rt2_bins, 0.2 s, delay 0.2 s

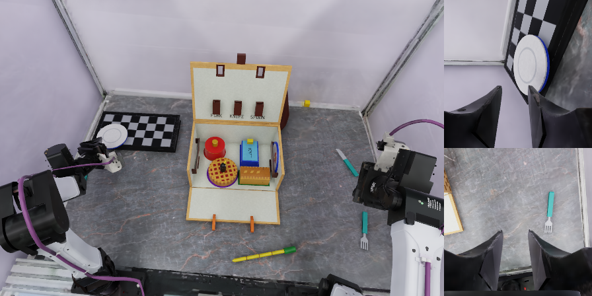R 242 -364 238, 63 -12 -77, -17 -99 1, 35. L 411 431 109, 90 -29 -32, -40 -24 -89, 33. Camera -83 -12 884, 55 3 -83, 8 -100 2

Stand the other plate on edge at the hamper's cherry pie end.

0 128 128 128 128 128 128 152 123 129 116 131 125 124 162
